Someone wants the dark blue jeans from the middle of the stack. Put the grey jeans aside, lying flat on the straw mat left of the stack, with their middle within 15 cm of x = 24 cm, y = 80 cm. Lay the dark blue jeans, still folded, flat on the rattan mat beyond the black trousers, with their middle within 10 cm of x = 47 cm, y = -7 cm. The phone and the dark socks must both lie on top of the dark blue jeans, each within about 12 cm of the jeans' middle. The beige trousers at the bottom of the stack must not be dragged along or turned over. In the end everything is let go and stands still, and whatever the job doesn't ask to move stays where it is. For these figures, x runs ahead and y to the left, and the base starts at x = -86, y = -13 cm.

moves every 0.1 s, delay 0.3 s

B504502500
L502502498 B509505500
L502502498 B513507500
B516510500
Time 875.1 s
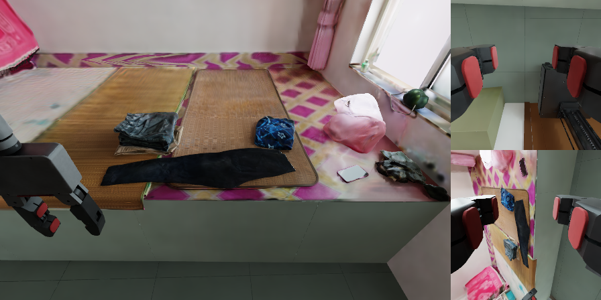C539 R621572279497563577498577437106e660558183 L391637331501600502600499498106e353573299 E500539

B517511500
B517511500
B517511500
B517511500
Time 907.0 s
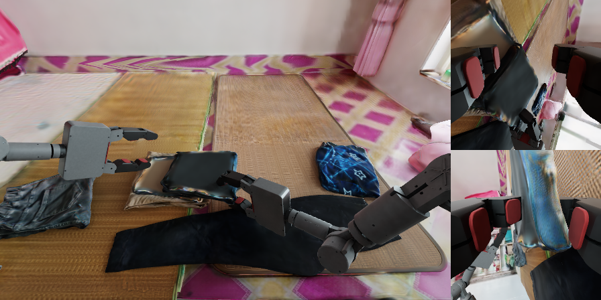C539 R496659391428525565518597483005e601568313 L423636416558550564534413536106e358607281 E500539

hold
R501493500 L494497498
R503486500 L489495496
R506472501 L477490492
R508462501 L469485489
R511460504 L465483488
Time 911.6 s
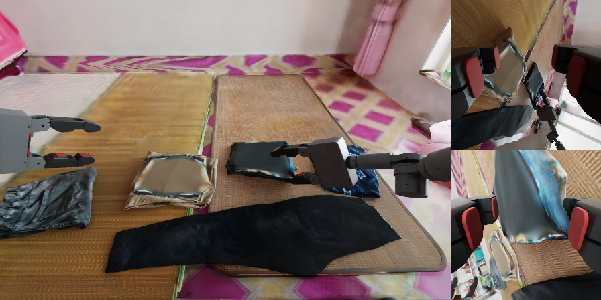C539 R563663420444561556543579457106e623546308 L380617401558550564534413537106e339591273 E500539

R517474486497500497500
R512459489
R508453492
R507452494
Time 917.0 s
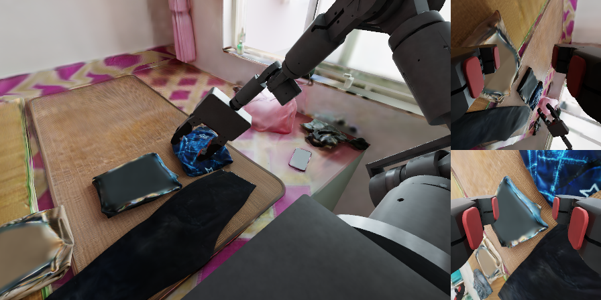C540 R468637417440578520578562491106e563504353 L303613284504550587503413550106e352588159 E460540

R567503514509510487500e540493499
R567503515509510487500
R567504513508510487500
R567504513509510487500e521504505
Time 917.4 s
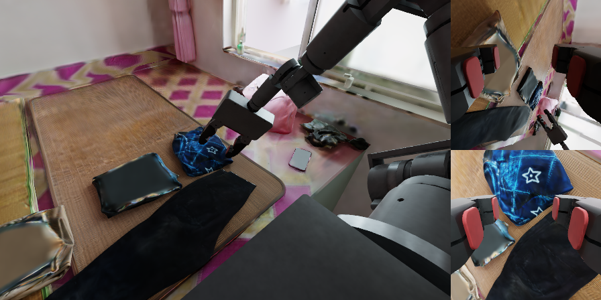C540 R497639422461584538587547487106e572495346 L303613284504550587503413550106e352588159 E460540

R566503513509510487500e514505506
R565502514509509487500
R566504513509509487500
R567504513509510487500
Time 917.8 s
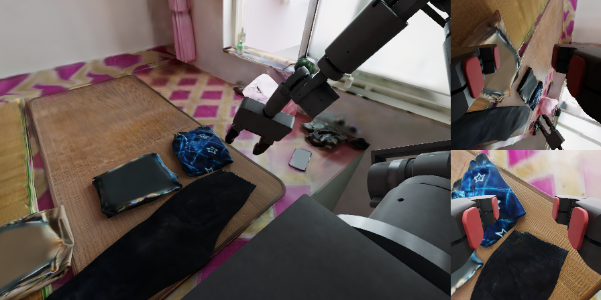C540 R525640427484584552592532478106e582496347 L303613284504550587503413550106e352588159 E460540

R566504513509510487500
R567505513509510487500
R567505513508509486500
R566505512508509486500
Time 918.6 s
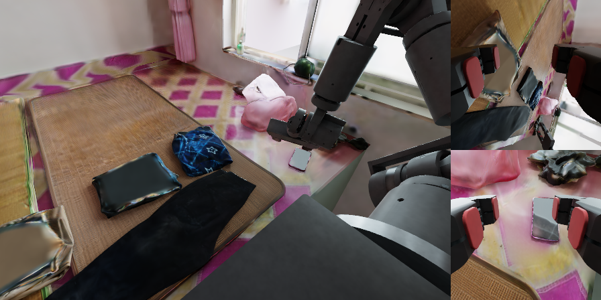C540 R581644437531566569590505456106e569507356 L303613284504550587503413550106e352588159 E460540

R506535500e490537518
R502528499
R501519499
R501509500
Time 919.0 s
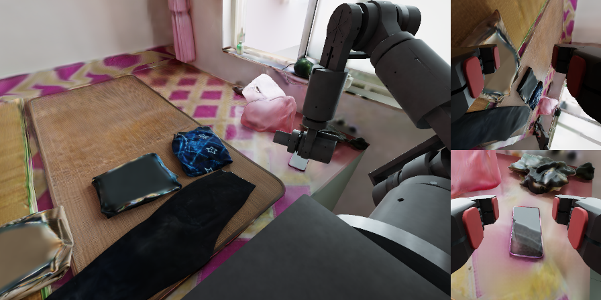C540 R592653439540559570587500451106e562519364 L303613284504550587503413550106e352588159 E460540

R500503500
hold
hold
hold
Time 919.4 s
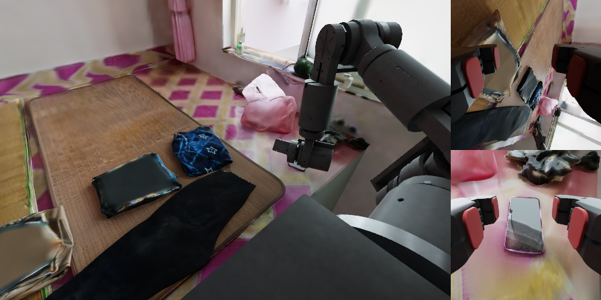C540 R593660439540559570587499451106e559527367 L303613284504550587503413550106e352588159 E460540

R500505501
R500511502
R500515502
R500517502
R500515500500499499500
R500512500
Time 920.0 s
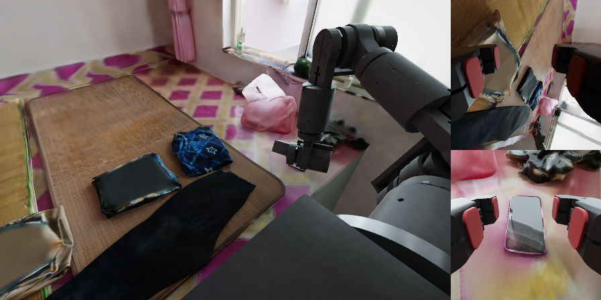C540 R593663440540559570587500451106e558530367 L303613284504550587503413550106e352588159 E460540

R500510500
R500509500
R500506499500500500460
R500502500500500500460
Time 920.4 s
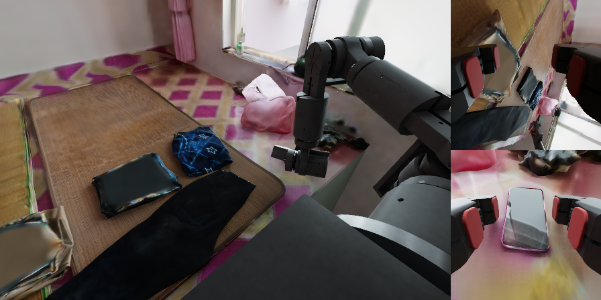C540 R593669440540559571587499451106e556535369 L303613284504550587503413550106e352588159 E460540

R500500500500500500460
R500500500500500500460
R500499500500500500460
R500499500500500500460
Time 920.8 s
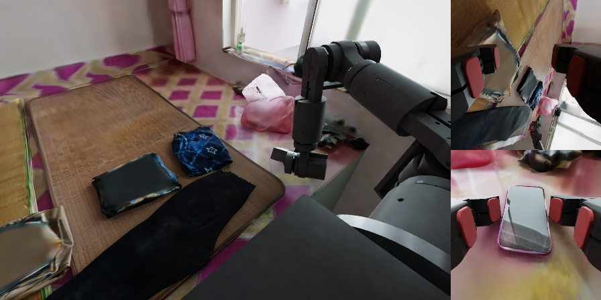C540 R593671440540559571587500451067e555538369 L303613284504550587503413550106e352588159 E460540

R500500500500500500460
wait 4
R499493500
R499486500
R498471500
R496460499
R492456500
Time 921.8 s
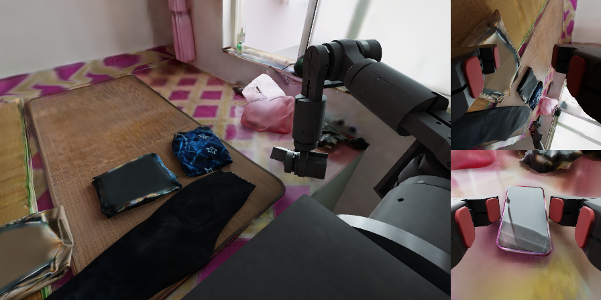C540 R592669440539559571588500452065e556535368 L303613284504550587503413550106e352588159 E460540

R490458500
R483463499500497500490
R475468499500495500490
R457478497500491500490
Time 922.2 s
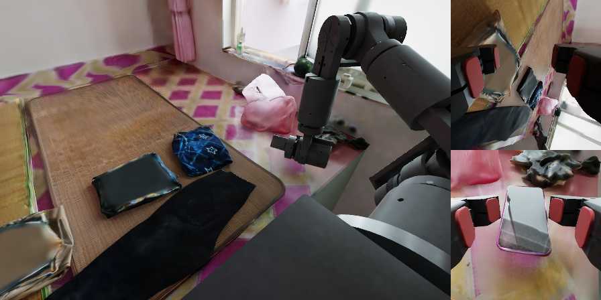C540 R590654439539559571587499452065e559522364 L303613284504550587503413550106e352588159 E460540

R442484496501488500490
R432488496500487500490
R431490496500486500490e485494490
R430491495500486501490e487495491
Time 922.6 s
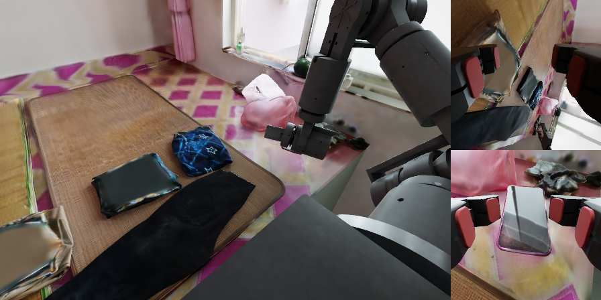C540 R577642439533559574592499460065e559511358 L303613284504550587503413550106e352588159 E460540

R431492495500486500490
R430492495500486500490
R430492495500485500490
R431493493500485500490
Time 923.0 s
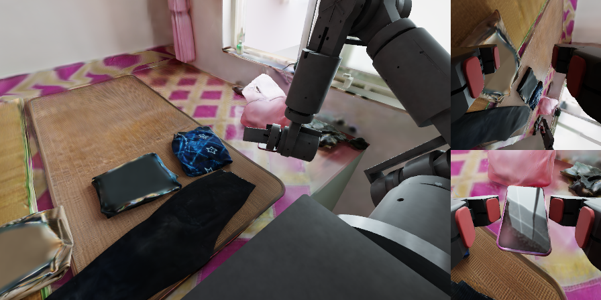C540 R547639437517559579598499479065e552509353 L303613284504550587503413550106e352588159 E460540

R431493492500486500490
R431494490500486500490
R431496488500485501490
R432498486500485500490
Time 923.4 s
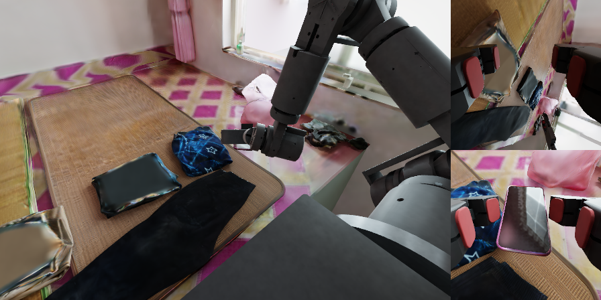C540 R518636435500559581600499500065e546507349 L303613284504550587503413550106e352588159 E460540

R433499485500485500490
R433500482500484500490
R434501480500484500490
R434503478500485500490
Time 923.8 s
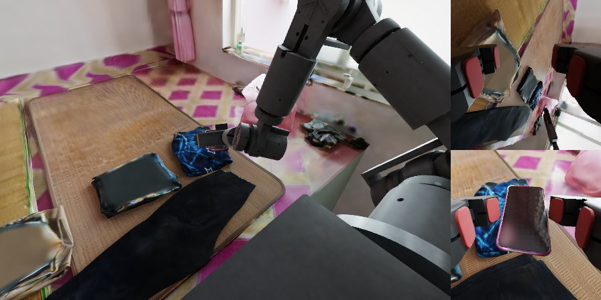C540 R490634430483559579598500522065e541508346 L303613284504550587503413550106e352588159 E460540

R435504477500485500490
R435506474499484500490e491512504
R436507472500484500490e492514505
R437508470500484500490
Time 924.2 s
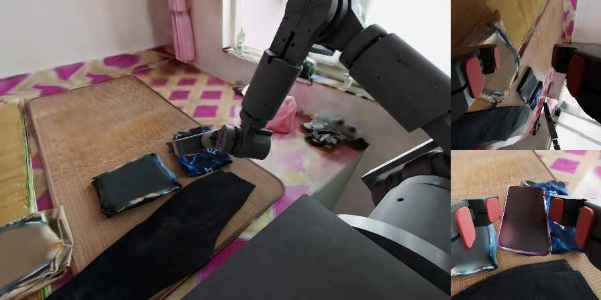C540 R462635423465559573590500543065e536510345 L303613284504550587503413550106e352588159 E460540

R437510469500483500490
R437510469500483500490
R437509470500484500490
R438509469500484500490
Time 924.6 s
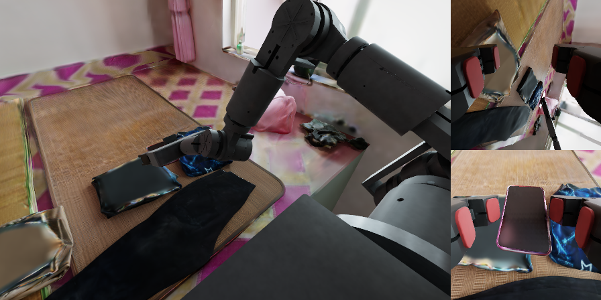C540 R435638411449559563578500563065e531516346 L303613284504550587503413550106e352588159 E460540

R439510469500484500490
R456517477499489499490
R471524484499493499490
R486532491500496500490e494533509
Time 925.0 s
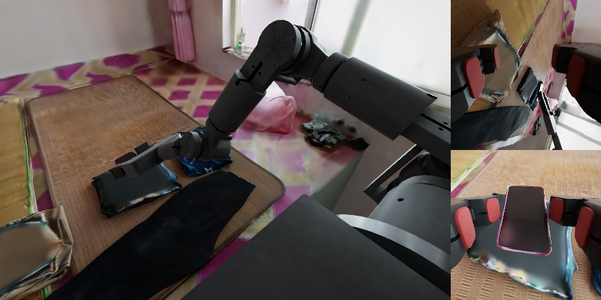C540 R408641399436559549561500579065e526525347 L303613284504550587503413550106e352588159 E460540

R496537496e497536511
R500531500
R500522500
R500516500
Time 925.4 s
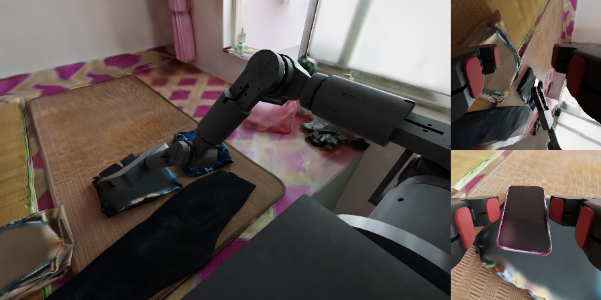C540 R397652393431559543553500585065e522537349 L303613284504550587503413550106e352588159 E460540

R500513500
R500506500
hold
hold
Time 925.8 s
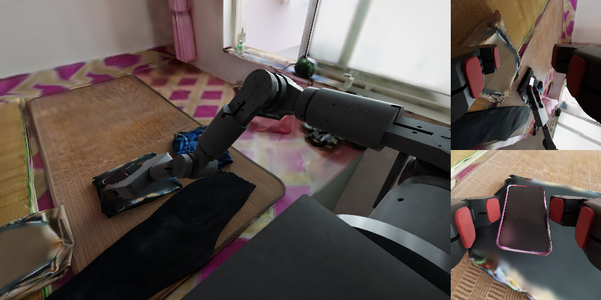C540 R397661394432559543552499585065e522545351 L303613284504550587503413550106e352588159 E460540

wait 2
R500499500500500500540
R500499500500500500540
R500499500500500500540
R500499500500500500507
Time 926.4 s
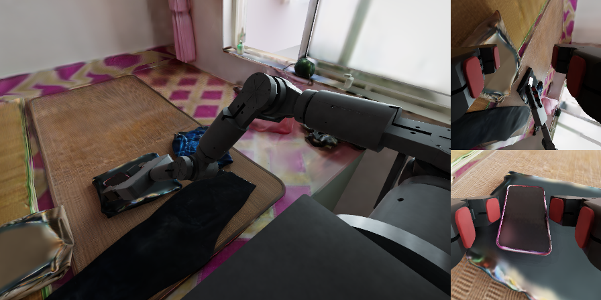C540 R398662394432559543553499585065e522547351 L303613284504550587503413550106e352588159 E460540

R500499500500500500516
hold
hold
hold
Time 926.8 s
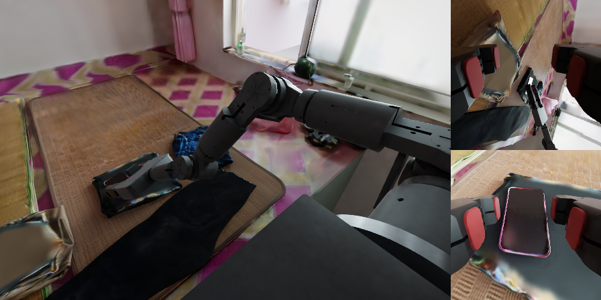C540 R397662394432559543553499585106e522546351 L303613284504550587503413550106e352588159 E460540

R502493500
R504486499
R507469499
R511457501
R520455508500502500500
R528459512499504501500
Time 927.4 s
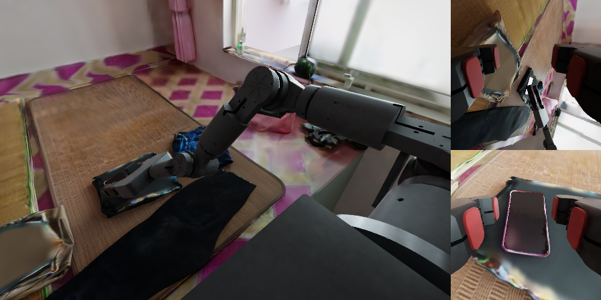C540 R398657393431559542552500585106e523542351 L303613284504550587503413550106e352588159 E460540

R545473525498508501500
R558483536498511501500
R566489541498512502500
R567492540498513502500e543489520
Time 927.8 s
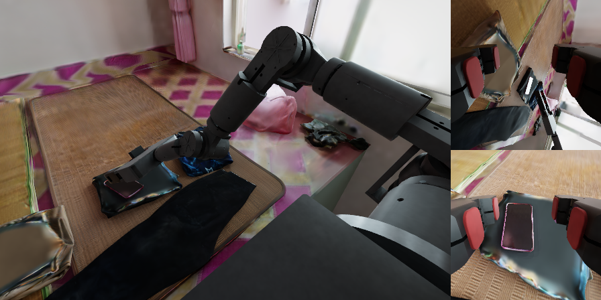C540 R408641396433559545556501583106e531526352 L303613284504550587503413550106e352588159 E460540

R568491542498513502500
R568492541497513501500
R568492541498513502500
R568492539498513502500
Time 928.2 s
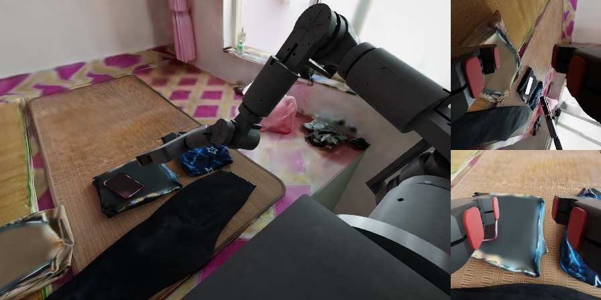C540 R436637412440560554570505572106e547519359 L303613284504550587503413550106e352588159 E460540

R569494536498514502500
R570494534498514502500
R571495531498514502500
R572494530499515503500
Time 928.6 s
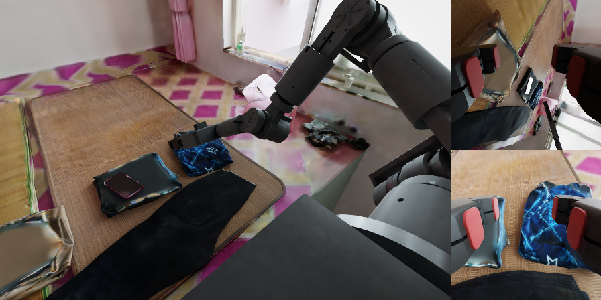C540 R464634428450560562582509557106e565515363 L303613284504550587503413550106e352588159 E460540

R573496528499515503500
R573497526499516503500
R574497523499516503500
R575497521499516503500
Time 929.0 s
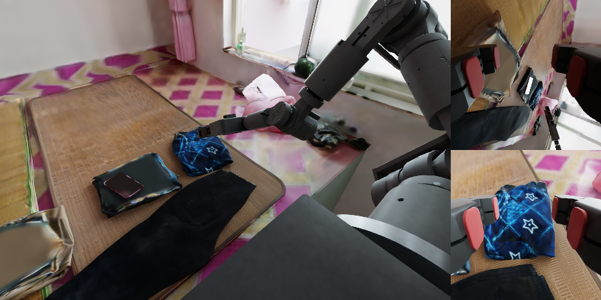C540 R495633441462560570592513538106e583514363 L303613284504550587503413550106e352588159 E460540

R576498519500517503500
R576499517500518503500
R577500515500518503500
R578499515500517504500
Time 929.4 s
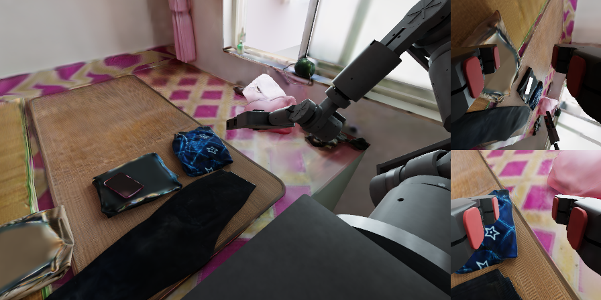C540 R526631450477560577597517516106e599515361 L303613284504550587503413550106e352588159 E460540

R577501512501517504500
R577502509501518503500e528510488
R577504506501518503500e525510488
R576505505502517503500
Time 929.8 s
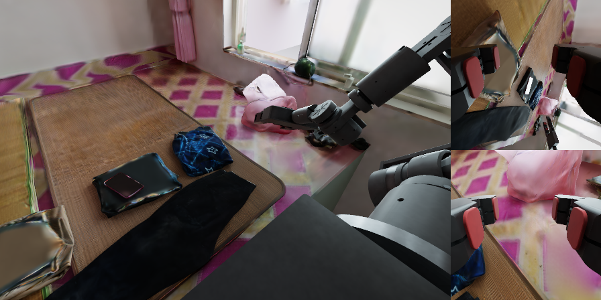C540 R559631456495559581597522491106e614519357 L303613284504550587503413550106e352588159 E460540

R577507502502517502500
R577508498502518502500
R577509495503518502500
R577511493503517502500
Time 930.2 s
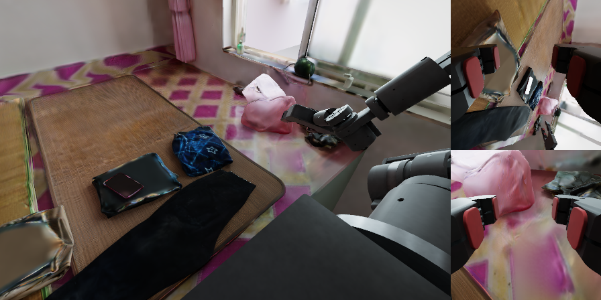C540 R591633458513557581591526468106e626525351 L303613284504550587503413550106e352588159 E460540

R576513491503517502500
R576513489504517501500e524532483
R576514488504517501500
R577514488503517501500
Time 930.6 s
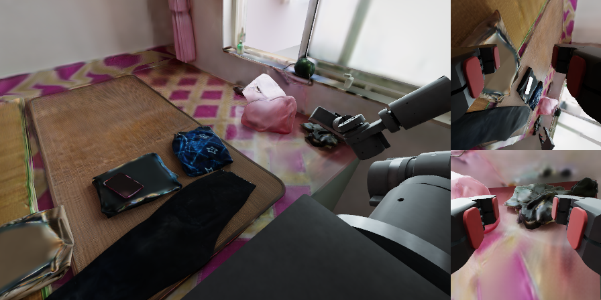C540 R623637455532554578579530447106e637535345 L303613284504550587503413550106e352588159 E460540

R565516493503514501500e512526486
R553518497502511501500e507521492
R537524507501506501500
R527528514
